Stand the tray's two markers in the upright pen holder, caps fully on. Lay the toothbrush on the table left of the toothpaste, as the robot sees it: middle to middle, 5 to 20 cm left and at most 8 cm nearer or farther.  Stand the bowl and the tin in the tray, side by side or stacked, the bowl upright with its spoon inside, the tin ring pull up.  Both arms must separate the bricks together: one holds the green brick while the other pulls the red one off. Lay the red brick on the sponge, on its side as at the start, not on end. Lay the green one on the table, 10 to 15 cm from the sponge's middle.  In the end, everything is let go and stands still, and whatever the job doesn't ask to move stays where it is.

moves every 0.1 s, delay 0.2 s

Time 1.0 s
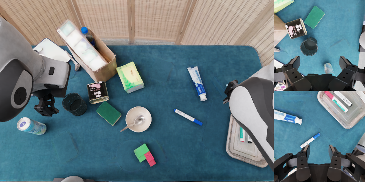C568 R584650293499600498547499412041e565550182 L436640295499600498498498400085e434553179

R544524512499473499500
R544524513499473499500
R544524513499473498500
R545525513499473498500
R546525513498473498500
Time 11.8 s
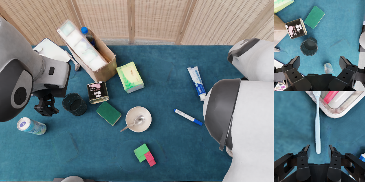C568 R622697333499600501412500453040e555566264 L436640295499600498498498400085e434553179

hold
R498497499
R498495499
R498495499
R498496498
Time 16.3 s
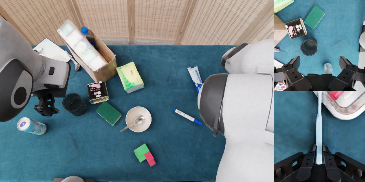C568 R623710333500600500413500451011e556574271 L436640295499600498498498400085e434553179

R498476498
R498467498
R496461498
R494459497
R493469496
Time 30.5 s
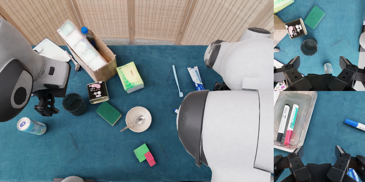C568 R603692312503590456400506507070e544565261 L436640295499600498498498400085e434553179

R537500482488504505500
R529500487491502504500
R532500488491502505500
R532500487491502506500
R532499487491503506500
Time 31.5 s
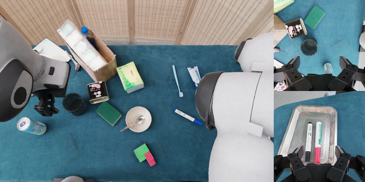C568 R628693300491578438402504520070e556578274 L436640295499600498498498400085e434553179

R508504499497499505500
R507502500498499505500
R505504501499499504500
R503505502500499504500
R502507502501498504500
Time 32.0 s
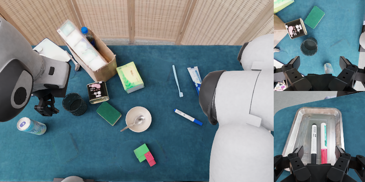C568 R632695298488574434403504522070e559583278 L436640295499600498498498400085e434553179

R500505502501498504500
R500503503501498504500
R500501504502499504500
R501500504502499504500
R500499504502499504500
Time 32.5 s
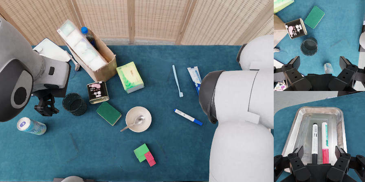C568 R632697297488573433402504522070e560584279 L436640295499600498498498400085e434553179

R500499503502499504500
R499499503502499504500
R498500502502500503500
R497500502
R497501502
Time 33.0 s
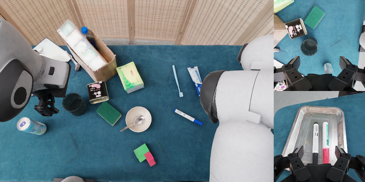C568 R633697298488574433402502520070e561584279 L436640295499600498498498400085e434553179

R497500501
R498500501
hold
hold
hold
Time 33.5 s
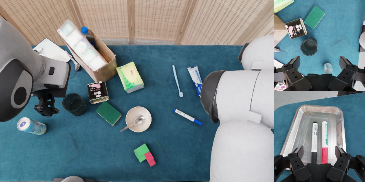C568 R633697298487574434402501521070e561584279 L436640295499600498498498400085e434553179

R499505497
R498511494
R497521490
R497530485
R499532485
R501531486
R503523489
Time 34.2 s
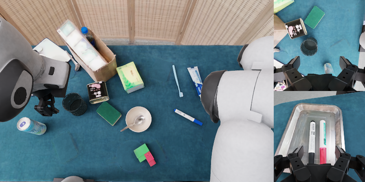C568 R631701297485574434402499522070e562585280 L436640295499600498498498400085e434553179

R503517492
R504511495
R503507496
R503506497
R503506497
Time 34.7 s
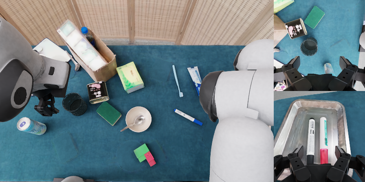C568 R630707294485573434402499522070e562588281 L436640295499600498498498400085e434553179

R503506497
R503506497
R502505496501500499460
R501503497500500500460
R500501498500500500460
R500500500500500500460
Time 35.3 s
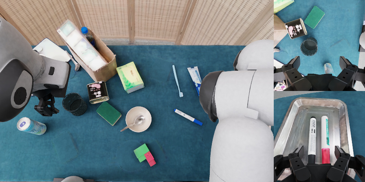C568 R631708294486574434402500521060e562588281 L436640295499600498498498400085e434553179

R500500501500500500464
R500500501500500500467
R500500501500500500467
R500500501500500500467
hold
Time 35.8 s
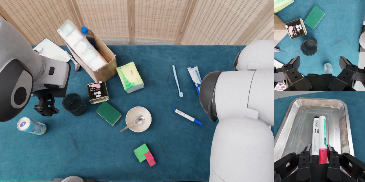C568 R631708294486574434402500521033e562588281 L436640295499600498498498400085e434553179

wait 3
R500495499
R499490497
R498479493
R497469490
R496460486
R492455484
R490461484
R490471486
R491480488
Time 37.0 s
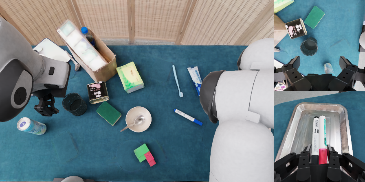C568 R633702293486575436402501522033e561584279 L436640295499600498498498400085e434553179

R493485489497499501490
R495487489497499500490
R496487490497499500490
R495488492
R496490495
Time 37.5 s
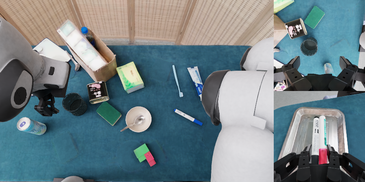C568 R631698291486575436402500522033e560580276 L436640295499600498498498400085e434553179

R497494498
R499497500
hold
hold
R501502500
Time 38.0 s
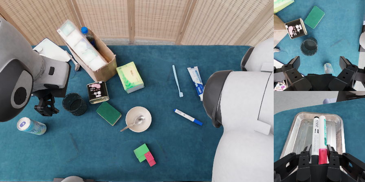C568 R630695289485575435402499521033e560578275 L436640295499600498498498400085e434553179

R501502500
R501502500
R502502501
R502502501
R502502501
R502502501
R502502501
R502502501
R502502501
R502502501
R502502501
R502502501
R502501501
R502501501
R502500502
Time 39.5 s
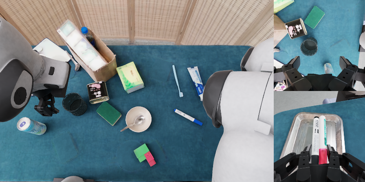C568 R630696289485574435402500522033e559578275 L436640295499600498498498400085e434553179

R502500502
R502500502
hold
hold
hold
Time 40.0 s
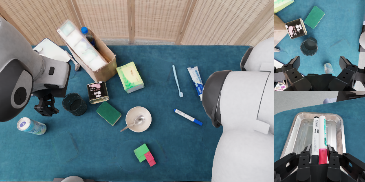C568 R630696289486574435402500522033e559578275 L436640295499600498498498400085e434553179

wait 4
R494495504501497501490
R489490507502495501490
R478483514505492502490
R468476519507488503490
R465474519508488503490
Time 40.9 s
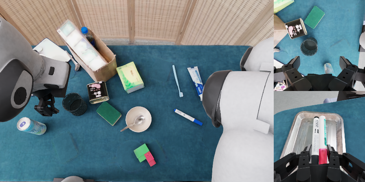C568 R630696291487574435402500520033e559578274 L436640295499600498498498400085e434553179

R459474518510487504490
R456477514511486505490
R454480512512485506490
R463485505509489506490
R461489505509488507490 L494500500
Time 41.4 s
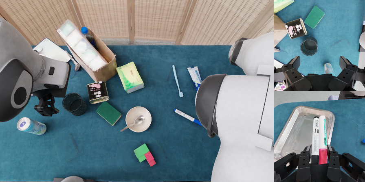C568 R619689301495579438400498505033e553571269 L436640295499600498498498400085e434553179

R460493506510487507490 L489501499
R455496509511485507490 L484501499
R462497505509488506490 L484501499
R458496505508487506490 L475501498
R456496506509487507490 L466501498
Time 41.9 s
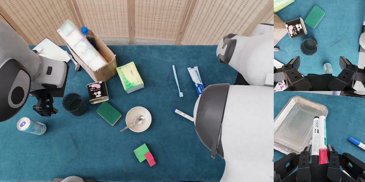C568 R606685308501584446401494489033e550564261 L434641295500600498500498400085e434553178

R452497508510485508490 L458502497
R461497504508488507490 L465501497
R459495503508487507490 L462502497
R458494503508486507490 L459502497
R453494505509485508490 L452503497
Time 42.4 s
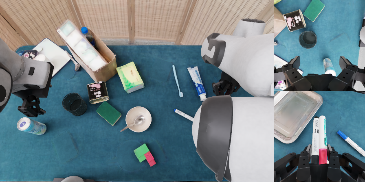C568 R594685314504588452403491475033e548560255 L424641294500600497500497400085e434553178

R459495501508488507490 L460502499
R457493500508487508490 L459502500
R456492500508486508490 L458502502
R452491502508485509490 L453502503501502502500
R460492499507488507490 L461502505
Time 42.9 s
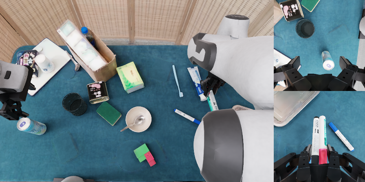C568 R579683320506592460409488460033e547557250 L409642291501600497500497400085e434553178

R459492498507488507490 L465502506
R457492498507487508490 L469503507499502502500
R452492499508485509490 L469503507499502503500
R461493496506488507490 L474502507499502503500
R459492495506487508490 L478502507499502502500
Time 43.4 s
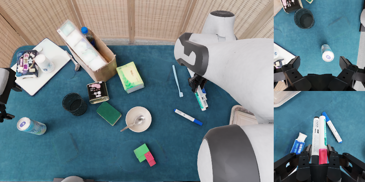C568 R564681324505594467417486446033e547555246 L399642290501600498500498400085e434552179

R457491495506487508490 L482502507500502502500
R452491497507485509490 L484501507500502502500
R460492494506488508490 L486501506500502503500
R458492493506488509490 L487501506500502503500
R456491493506488509490 L488501506500502503500
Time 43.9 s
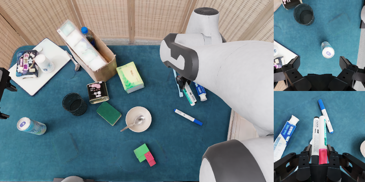C568 R552679327505596473426485435033e547553243 L395642290501600498500498400085e434551181

R451490494507487510490 L489501506500502502500
R458492492505490509490 L489501506499502502500
R456492491505489510490 L490502505
R454492491505488511490 L493502504
R449490492505487512490 L496501503
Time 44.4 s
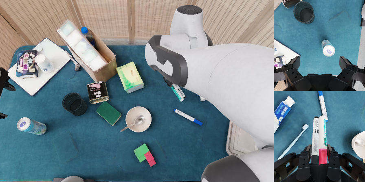C568 R538676329503598479437486424033e546552240 L394642291500600498499498400085e434551182

R458491491504490510490
R457490490504490510490
R455489491505489511490 L502499499
R450488492505487511490 L502499499
R459490492504490510490 L502499498
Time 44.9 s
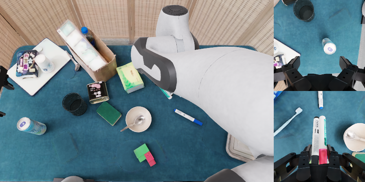C568 R523674329499599483448485416033e545552238 L392643292499600497498497400085e433550185

R457489491504490510490 L502499498
R455488492504489510490 L502499498
R450487492505487511490 L502499498
R459488492504490509490 L502499498
R458488491504490509490 L502499498
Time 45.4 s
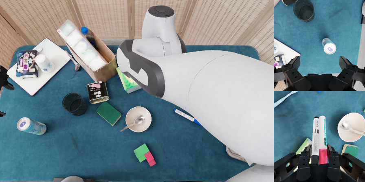C568 R508672328493599487462485409033e543551237 L392643292499600497498497400085e433550185

R457488490503489510490 L502499498
R452487490504487511490 L502499498
R461489491503490509490 L502499498
R459490490503490509490 L502499498
R457490489503489509490 L502500498
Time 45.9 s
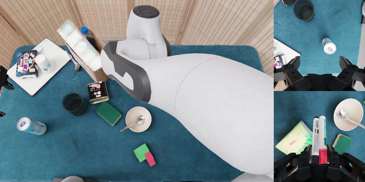C568 R493669327487599489476486404033e542552236 L392643292499600497498497400085e433550185

R452490489503488510490 L502500498
R461492491503490508490 L502501499
R459492490503490508490
R457493490503489509490
R452493489503488510490
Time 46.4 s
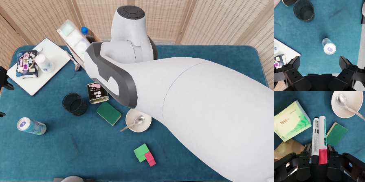C568 R479665324481598489489487401033e540552235 L392642292499600498498498400085e433550184

R461496492503490508490
R459496492503490508490
R457496491503489508490
R451495489503488509490
R460497491502491507490
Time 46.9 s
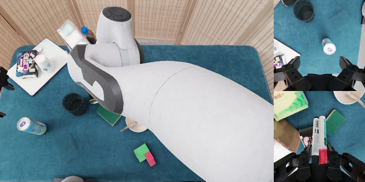C568 R465662320474596489503490401033e538552235 L392643292499600497498497400085e433550184

R459496490502490508490
R457496490502489508490
R452494488502488509490
R461495490502491508490
R459495488502490508490
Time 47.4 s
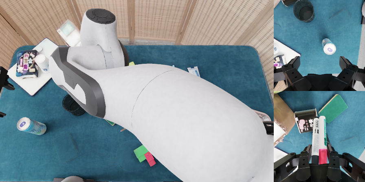C568 R449660316468594487518493402033e534554236 L392643292499600497498497400085e433550184

R458495486502489509490
R453493483502488510490
R462495486501491508490
R460501485501491508490
R459506485501490508490
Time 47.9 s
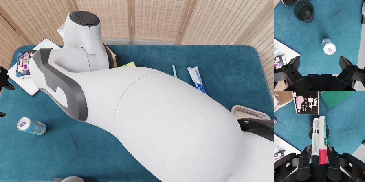C568 R437658311463592484530496405033e531555237 L392643292499600497498497400085e433550184

R465508487501491507490
R475521492502494505490
R484534497502497504490
R491529499501499503490
R494534499501499503490
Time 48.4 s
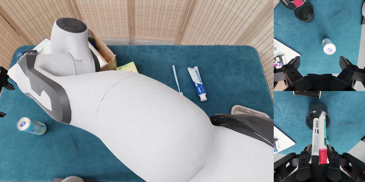C568 R426661306460589480540498408033e526558239 L392643292499600497498497400085e433550184

R496537499501500503490
R495540498501500503490
R497544497
R498540497
R499534497
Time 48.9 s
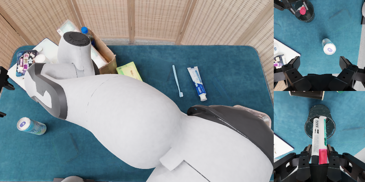C568 R425676307459589480540498408033e521563243 L392643292499600497498497400085e433550184

R499522498
R499512498501500503490
R498503499501500503490
R497498499502500503490
R497497499502500503490
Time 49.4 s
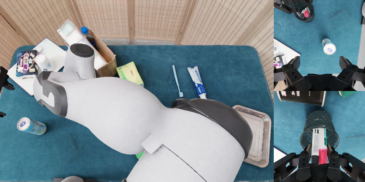C568 R425687306460589480540497409033e517567246 L392642292499600497498497400085e433550184

R497497498502500503490
R498497498501500503522
R499498497501500502522
R501499497501500501522
R502500497500500500515
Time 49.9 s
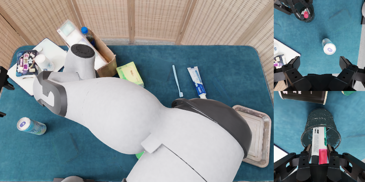C568 R424686307458589481540499409036e517567246 L392642292499600497498497400085e433550184

R503500497
R504500497
R503499497
R502498498
R502497499
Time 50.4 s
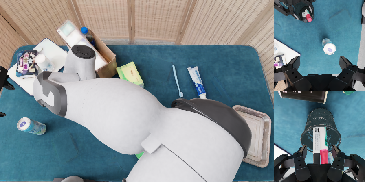C568 R424687306458588481540499409055e517567246 L392642292499600497498497400085e433550184

R501497499
R501497499
hold
R503495501
R505491502
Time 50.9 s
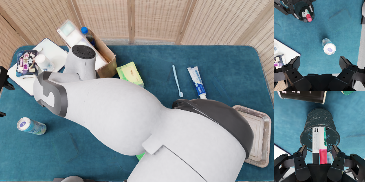C568 R425686306457588481540499409055e518566246 L392643292499600497498497400085e433550184

R510481504
R515472506
R517466505
R517465504
R515470502
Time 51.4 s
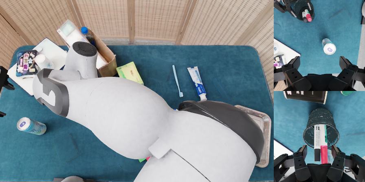C568 R426681308456588482540501408055e520564244 L392643292499600497498497400085e433550184

R513477500499499497500
R510484499499499496500
R509489499499500496500
R507492499498500496500
R507493500498500496500
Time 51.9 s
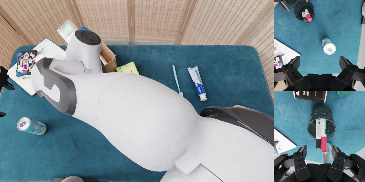C568 R429669309454587482540502409055e525559241 L392643292499600497498497400085e433550184

R507492500498500496500
R507492501499500496500
R507492501499500496500
R507495501499500495500
R507498500498500495500
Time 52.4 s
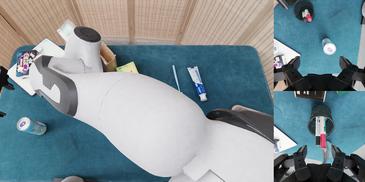C568 R429666309454587482540502409055e527558240 L392643292499600497498497400085e433550184

R506500500498500495500
R506501501498500496500
R506501502499500496500
R506501502499500496500
R504500502499500497500
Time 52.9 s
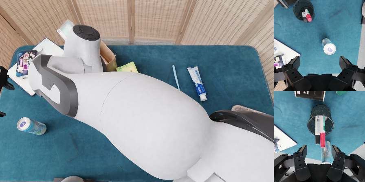C568 R429665308455587482541502409055e527558239 L392643292499600497498497400085e433550184

R501499502
R499499502
R498499502
R497499502
R498500502
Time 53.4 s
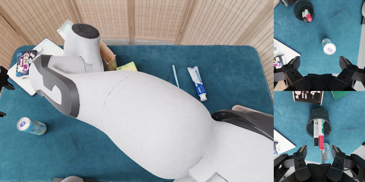C568 R431665308457588481540500409055e527558240 L392643292499600497498497400085e433550184

R498501501
R499502501
R499502501
R499502501
R499502501
R499502501
R499502501
R499502501
R499502501
R499502501
R499502501
hold
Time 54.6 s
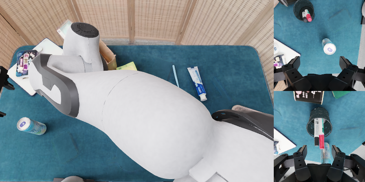C568 R431665309457588481541500409055e527558240 L392643292499600497498497400085e433550184

hold
hold
hold
hold
R506495499501499498500
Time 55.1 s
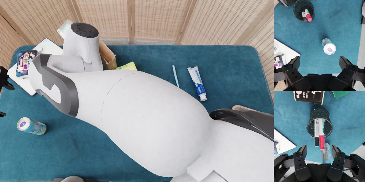C568 R431665309457588481540500409055e527558240 L392643292499600497498497400085e433550184

R512491499501498496500
R525481497502495492492
R537472495503493489492
R545466493504492488487
R549465490504492488495
R548468488503492488495
